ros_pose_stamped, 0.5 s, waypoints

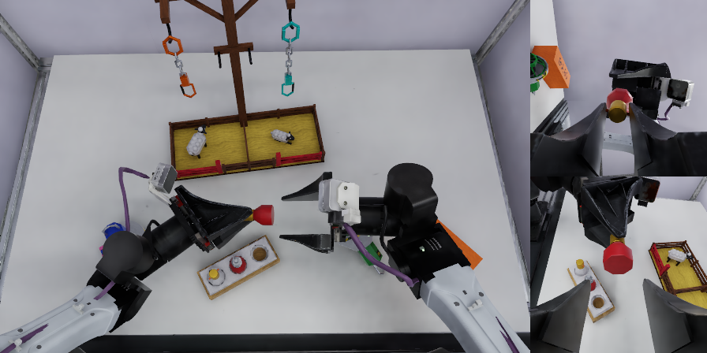R 256 -61 246, 8 99 -13, 99 -6 14, 59. L 265 15 241, 59 -81 6, 1 9 100, 26. Camera 68 -35 899, 37 2 -93, 0 -100 -2
right_pose: {position: {x: 0.2558, y: -0.0611, z: 0.2464}, orientation: {x: -0.513, y: -0.547, z: -0.515, w: 0.414}}
right_gripper: {position: 0.0592}
left_pose: {position: {x: 0.2654, y: 0.0146, z: 0.2408}, orientation: {x: 0.644, y: 0.231, z: 0.203, w: 0.700}}
left_gripper: {position: 0.0262}

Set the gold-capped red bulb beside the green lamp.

right_pose: {position: {x: 0.2586, y: -0.0469, z: 0.2553}, orientation: {x: -0.497, y: -0.557, z: -0.522, w: 0.412}}
right_gripper: {position: 0.0597}
left_gripper: {position: 0.0000}
